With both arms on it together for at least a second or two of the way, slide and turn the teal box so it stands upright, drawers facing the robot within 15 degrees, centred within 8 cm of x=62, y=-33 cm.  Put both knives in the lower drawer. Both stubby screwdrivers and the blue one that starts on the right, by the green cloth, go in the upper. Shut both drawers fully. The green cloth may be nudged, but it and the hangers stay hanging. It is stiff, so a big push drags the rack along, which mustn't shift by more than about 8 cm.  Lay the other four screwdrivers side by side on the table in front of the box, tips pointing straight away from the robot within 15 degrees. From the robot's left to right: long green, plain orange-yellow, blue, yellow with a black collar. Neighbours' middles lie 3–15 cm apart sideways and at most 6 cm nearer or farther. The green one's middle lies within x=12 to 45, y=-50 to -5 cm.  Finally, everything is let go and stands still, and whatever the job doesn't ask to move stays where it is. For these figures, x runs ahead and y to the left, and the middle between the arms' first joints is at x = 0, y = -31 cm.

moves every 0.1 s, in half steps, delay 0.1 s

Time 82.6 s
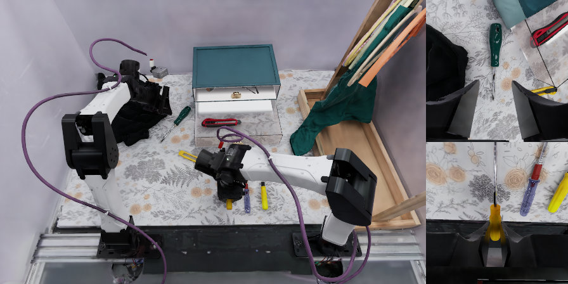C558 R503692315499599517600500503018 L446685401550575542583472451052

R510500501 L501502496
R510504501 L501502496
R506504501 L501502496
R504502501 L501502496
hold
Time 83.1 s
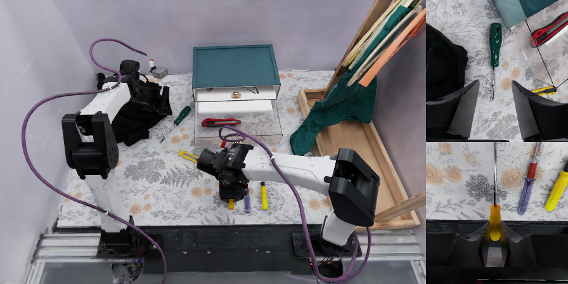C558 R505692315500599517600499502018 L446685400550575542583472451052

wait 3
L500496500
hold
L500496500
L502496502
L502496502
L500494502
L500496502
L500496502
L500496502
R485520506501500506490 L500496502
R472542513505500511490 L500496502
R479566509503500508490 L500496502
R487582504499500504490 L500496502
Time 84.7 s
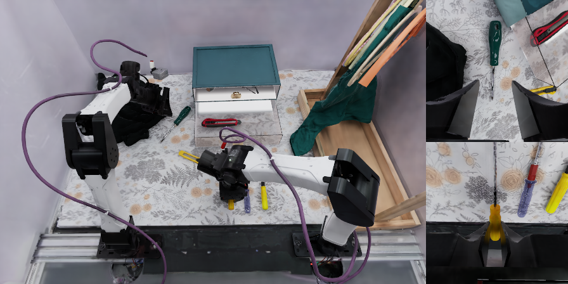C558 R505695316499598518600501502018 L446686400550576541583472451052

R492580503 L500496502
R494572503498500500490 L500496502
R492554503498500500490 L500496502
R494544501498500500490 L500496502
R509534495495500493516 L500496502
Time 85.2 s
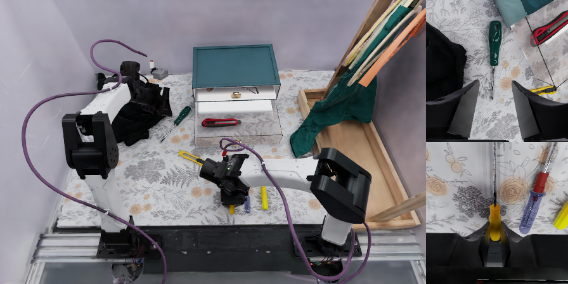C558 R506706315501599517600499502018 L446686400550576541583472451052

R524526487492500487516 L500496502
R507476495495482495515 L500496500
R488432502499466504500 L500496500
R451394538509440521500 L500496502
R412364573519418543500
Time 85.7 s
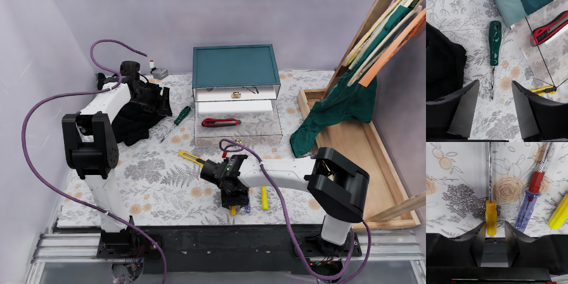C558 R507702316502599516599496512032 L446685400550576542583472451052

R400384604530402550509
R404422617539394545509
R412460618546390536511
R410474618550388533506
R415476616553400531509
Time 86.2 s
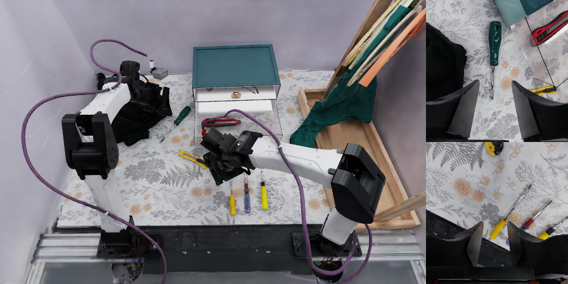C558 R496688335469591526579510560045 L446685400550576542583472451052

R421476611553412529505
R438478587543434524506
R453482565534450518500
R461488539520466515500
R465496522513476512500
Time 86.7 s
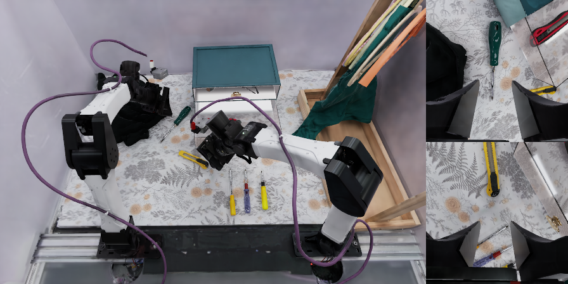C558 R492686350453582531554499584052 L446685400550576542583472451052

R468500512507482511500
R469502508505486511500
R471502506503488508500
R471504506501490508500
R475504505501492508500
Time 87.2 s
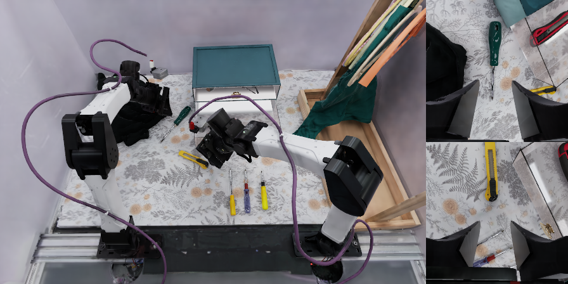C558 R490686351450581530550498587052 L446685400550575542583472451052

R481498504501494506500
R487490504503498506500
R492490503
R496492503
R500494502
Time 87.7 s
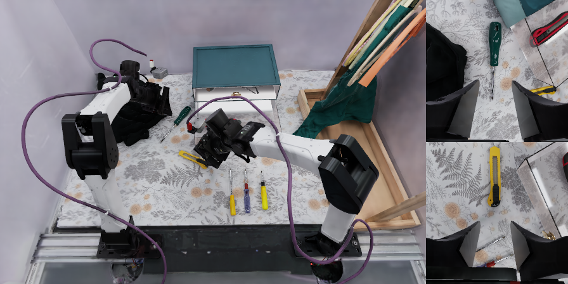C558 R488687352446579530547499588052 L446685400550575542583472451052

R502496500
R502496500
R502496500
R502496500
R502496500
R502496500
R502496500
R502496500
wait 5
R478508513503500504500
R458518527507498509500
R441546533505498507500 L498502500500502502500
R431578534 L496504501
R438592524500498500500 L506520515501506506500
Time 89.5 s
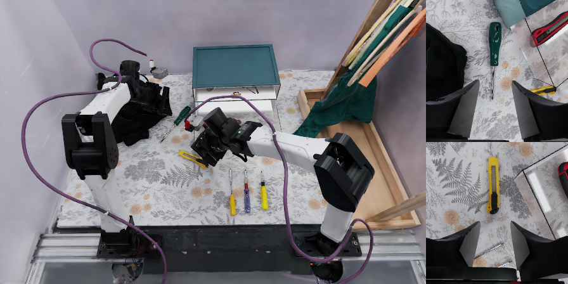C558 R483690356444577531547499588053 L446685401550575542582473450052

R447586517498498498500 L517538524501508510500
R454562514 L531568540498508512500
R454542516 L540598551496508512500
R464536512 L535608543495506509500
R473536507502500500500 L526600534495502507500
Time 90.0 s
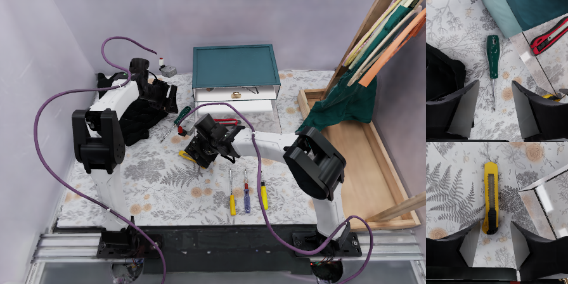C558 R477701359446578530547499588053 L453692407551577540580476445052

R477536503 L517576522
R478534501 L513558522499498504500
R484538498 L510548519
R491544493498500498500 L506546515
R497546490497500496460 L502544512496496501500
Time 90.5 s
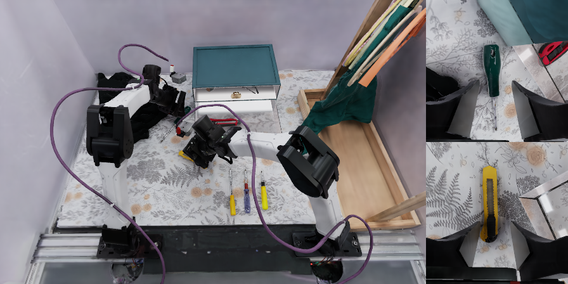C558 R476704360445578530547499588053 L457700409550577538579477443052

R504550484495500493460 L500542512496496501500
R511536479491500489460 L499546504494494501500
R517522476490500487485 L497552496492494501500
R520490472492494487486 L495552489490494501460
R520458470492490487486 L494556483488494502460
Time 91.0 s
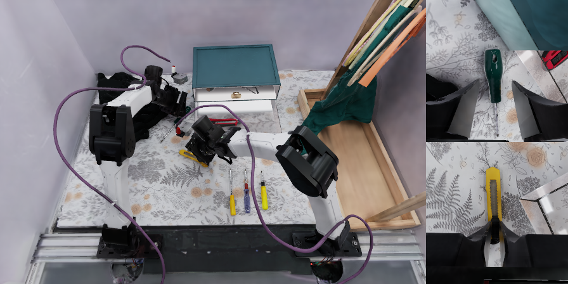C558 R476704359446579529547499588014 L458701410551577539579477442043

R541422467497480490486 L495542475484494502460
R554388469503470494490 L494526471482494502485
R592388455505458495490 L492500453480494501491
R632410448503450490490 L490476436480494501500
R658448460502448486490 L489442396477494503500
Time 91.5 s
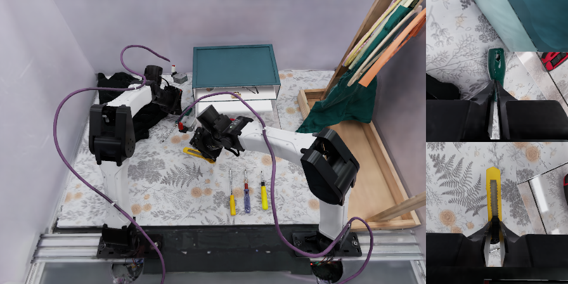C558 R486683355444579525535495593014 L457701408551578537579476443000

R667478471498446482490 L489410366477494503500
R649498519498450484490 L482382371493504511500
R632506555498454486490 L473372392505512521500
R617514581495456489490 L488406408520536537500
R598514597495458493490 L503448410524556549500
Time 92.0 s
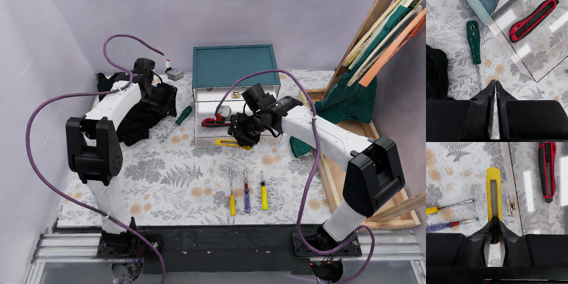C558 R517676364447583519518489598014 L456675392548578539577483439000

R587520606496464498490 L523502398520574561500
R583526605494470497490 L530532389518584567500
R562522586496476499490 L523550386515588569500
R541518572500482502490 L516548389518590567500
R515520528496484503490 L514542393518594563500
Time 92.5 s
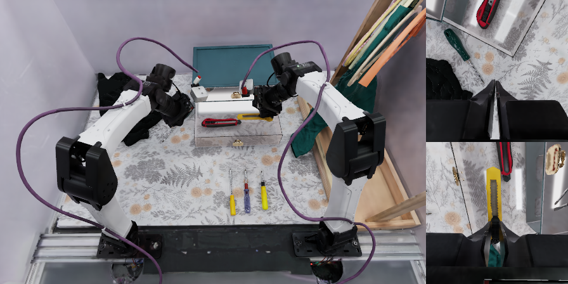C558 R535675390449584519509484598014 L467673372539587530536515408000

R496522499492486503490 L515540395516596561500
R488522486489488505490 L517540395514600560500
R488524484489490505490 L517542395511600558500
R488524486489492505490 L516544393509602558500
R487524488489492505490 L514544393505602555500
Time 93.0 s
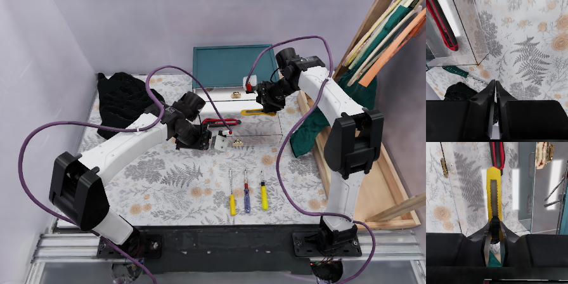C558 R535675391448584517505483598014 L477677352529594519468528409000

R489522489491494505490 L512542393503604553500
R491516493494496503490 L511542395502606551500
R495504495 L511546395498608550500
R497500496 L510552392494608550500
L515544399492600543500
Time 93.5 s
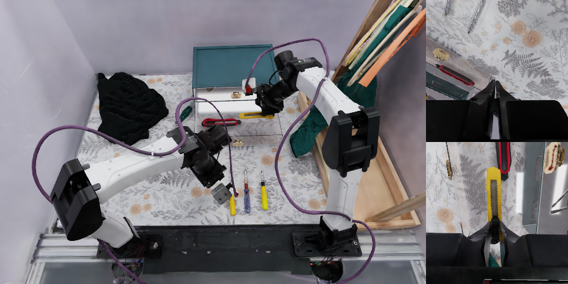C558 R534677390446583512503487599014 L488680332517598509414520453000

L518542406491592539500
L506542424491570535500
L497538443494554531500
L486528468495530524500
L480522485497516520500
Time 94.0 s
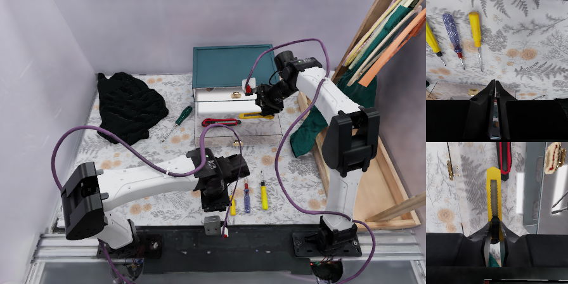C558 R534677390446583512503487599014 L494684318509600502400509496000

L476520495498506518500
L474520499498502518500
L474520499498502518500
L474520499498500518500
L476518499498500516500
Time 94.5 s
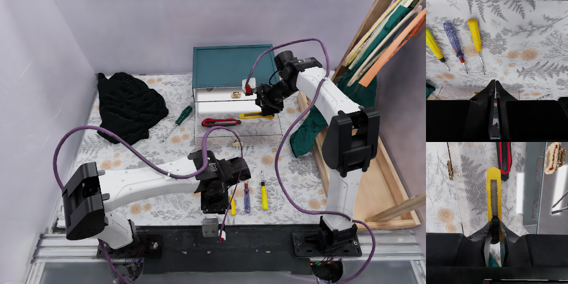C558 R534677390446583512503487599014 L493685317506600501400506498000

L482512500499500510500
L488504500
L494502499
L496502499
hold
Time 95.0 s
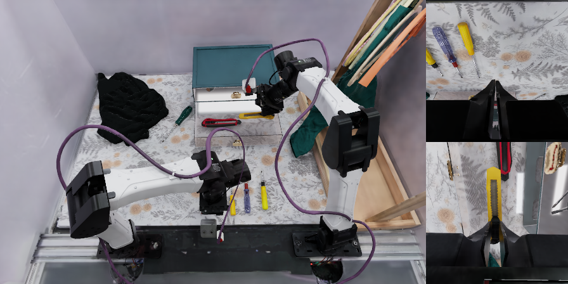C558 R534677390446583512503487599014 L492686317501600500400501499000

hold
R493522505499496504490 L495498526505472491514
R485544510499494510490 L491494551512446481506
R483576510493492511490 L476494580513418473508
R481602506486490512490 L463492600514400468500
R485610506485492510490 L458488610511390461508
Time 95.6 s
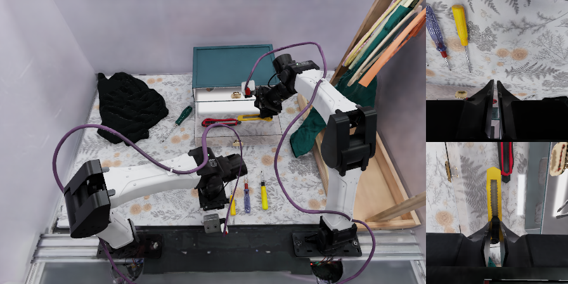C558 R533685391444583508501491600014 L487687325505600504404506472007

R489606505487494508490 L458490610509388459505
R494582503491496507490 L462494606504386456509
R498562500495496507490 L466498605500388454506
R498540498497498506490 L472492611499388447510
R501528496499498506490 L479486620497390443506
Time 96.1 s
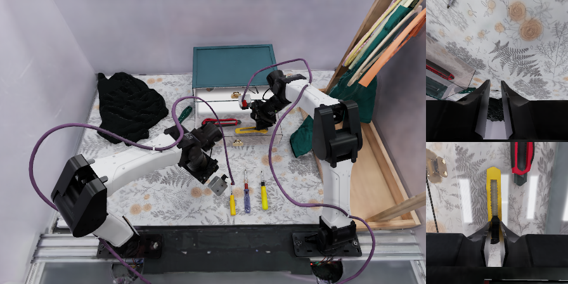C558 R532701389443582500499499600014 L474686345516598515446521419018

R503522494496500503516 L478486622493390441510
R506520487492500503516 L480484624494392439506
R509468493498506502515 L480482624492392436510
R510416499504512502500 L478480622490394434506
R514364530520540499500 L478480624489396432510
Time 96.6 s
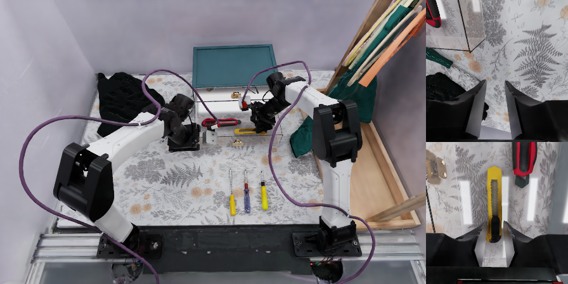C558 R531701389442582499500501600029 L462687365527593524515520403033

R518312565537566495500 L478478626487396430506
R506318549545594494500 L476476626485400430510
R488352519545612498500 L476474628483402427506
R473410478537622507507 L469474629485410431509
R464450465534626516507 L461476628488418436505
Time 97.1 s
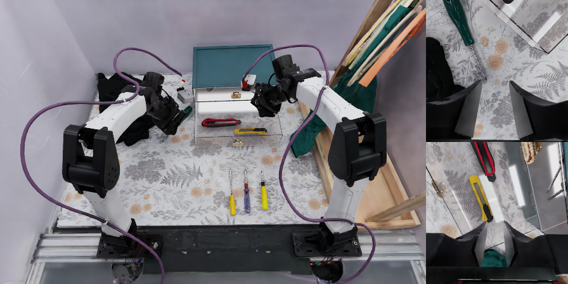C558 R531676388455581538542481589030 L451687386537587533573495432045

R468458480543630530508 L468480607492436449506
R475448491551632541500 L475482584497452461500
R474430497565628557506 L497480554504472472500
R470414496576622568500 L509476539507486481500
R461412493582608583508 L516474532510494485500
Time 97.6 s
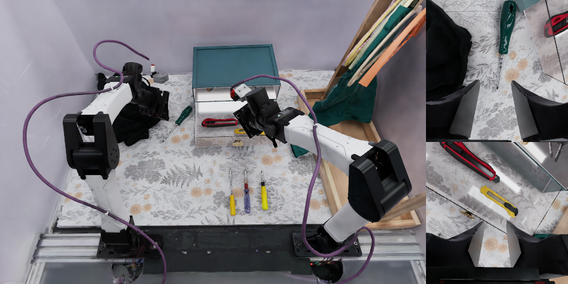C558 R521676375481565573587477543041 L443689397540583538588477458051

R451412488587596594505 L516474532512498487500
R450490478571570578513 L516478530512498487500
R454564464553546559510 L515480528511498489500
R484626486526528530515 L513482526511498491500
R509660509507516505509 L509486523509500493500
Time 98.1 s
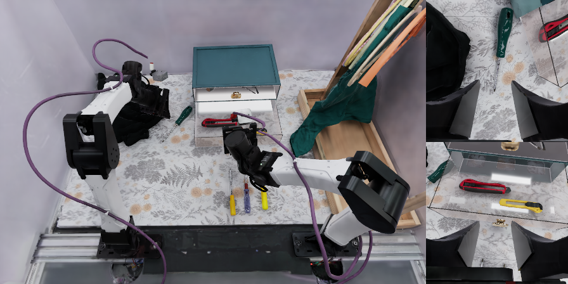C558 R510687365490537593599496512057 L444687399543581540587475459051

R506586565507512507506 L504490515506500497500
R496512608514512514500 L501496508
R491466636518510518500
R481450647518506516500 L498502498
R488466638513504510500 L499502496
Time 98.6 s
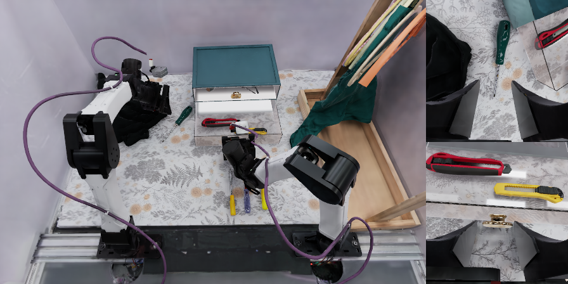C558 R512702378496539592600496506063 L445685401544579543587474458051

R497482631508502503500 L499502496
R502486625506502501500 L499502496
R503486619 L497502496
R504486609504502499500 L497502496
R505484601506504499500 L499502496
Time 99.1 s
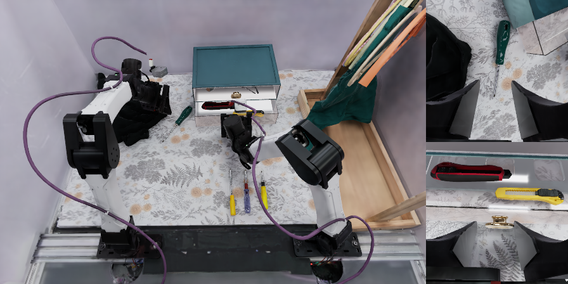C558 R511701401497538593600498504063 L445685401544579543587474458051

R507482590506504499500 L499502496
R507480584508504501500 L499502496
R509480568508504501500 L497502496
R509478558508506501500 L499502496
R511480542508506501500 L499502496
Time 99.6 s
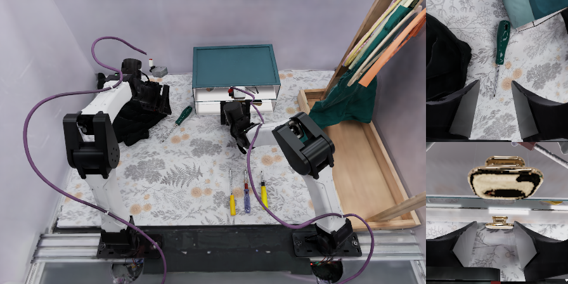C558 R511701413497537593600499503063 L445685401544579543587474458051

R510484530508506499500 L499502496
R513484524508506501500 L499502496
R515482522510508501500 L499502496
R518464498510510501500 L498502498
R521446476512512502500
R526440437504512497500
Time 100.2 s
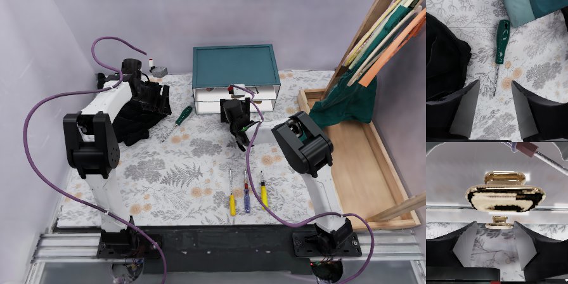C558 R512702413498538592600498503063 L445685401544579543587474458051

R528428409499512494500
R513390411504508501500
R504370422507506505500
R504388450509508507500
R506416470509508507500
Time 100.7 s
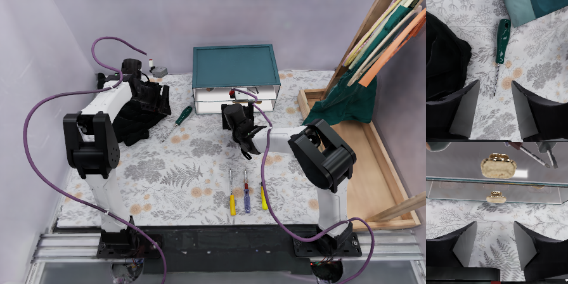C558 R512686397497539592600497505063 L445685401544579543587474458051

R512458487505510505500
R513484492504510501500
R515488496504510501500
R512484498506510503500
R512482500506508503500
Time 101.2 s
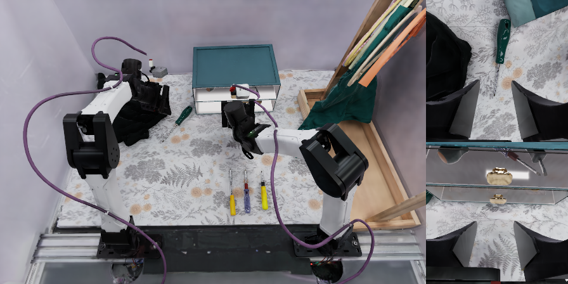C558 R512683396497539592600498504063 L445685401544579543587474458051

R512482500506508503500
R510482499506508503500
R508480501506506503500
R504482502506504503500
R502488502
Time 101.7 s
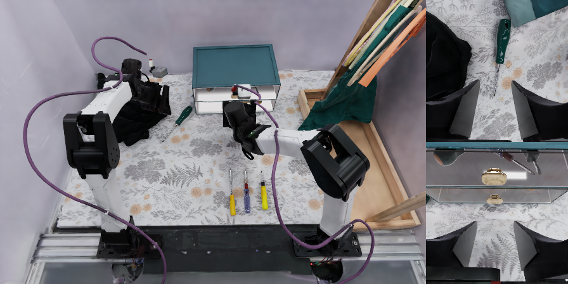C558 R514682395500537593600498500063 L445685401544579543587474458051

R498496502
hold
R496500501
hold
hold
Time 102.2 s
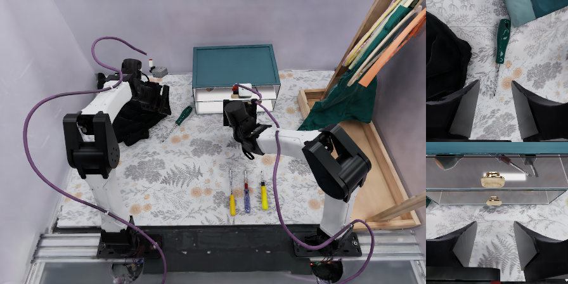C558 R514681395501536593600499500063 L445685401544579543587474458051

hold
hold
hold
R500504500
R514520466483490494500 L520514515506512499500
R529536431469482488500 L541528529510524499500
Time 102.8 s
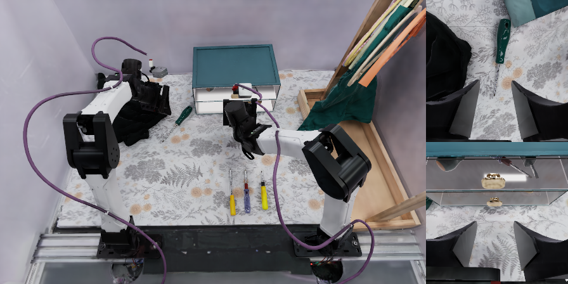C558 R514681395500536593600499500063 L445685401544579543587475458051

R563534387458476485500 L559556542508526497500
R586518362453476486500 L576578550506528497500
R601506343453474486500 L575570548507522495500
R609506339451474486500 L563552546509514495500
R614516333448470483500 L545528542511508495500
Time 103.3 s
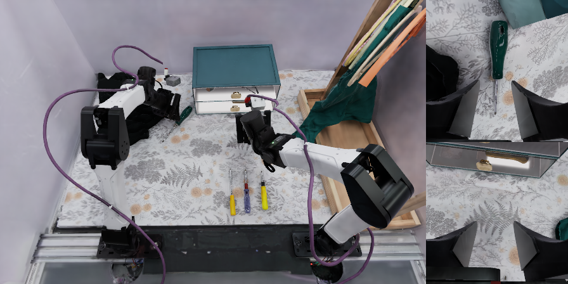C558 R528680372491554584599496514063 L453702403547582533582474449051

R615526325444468481500 L537514545513504496500
R612528321444462483500 L531508542513502496500
R608526316445460485500 L529508538510502497500
R600514335455464490500 L524512529508502497500
R593504353465470493500 L519516523506500497500
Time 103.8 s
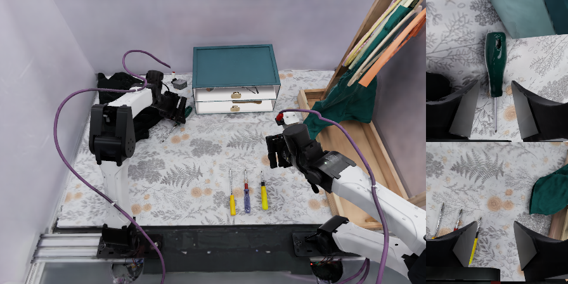C558 R548675344480568570596498529063 L457706406548581535581475446051

R576498395474480495500 L514522514502500498500
R562498425482490496500 L513528506
R534510452483490494500 L513520506499500496460
R514512470484490496500 L513514508499500494460
R501508480486490496500 L513512506499500496460
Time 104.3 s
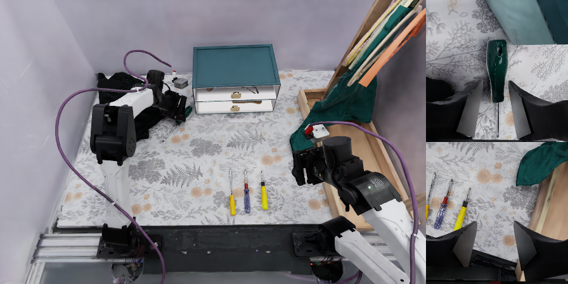C558 R560672332478571567595498532063 L457707408548580536580476446025

R498504486490492499500 L511508505499500496475
R499502490492494499500 L511508505499500496475
R499500492492494499500 L511508505499500496475
R499498494494496499500 L511508505
R500496498 L511508505
